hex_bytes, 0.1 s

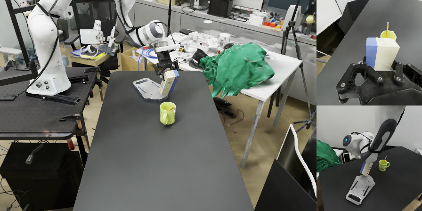R 72 708 1264, 27 75 -61, -92 2 -38, 73. Camera 876, 0 58 82, 100 0 0

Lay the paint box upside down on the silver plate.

77A8238038007128009FB
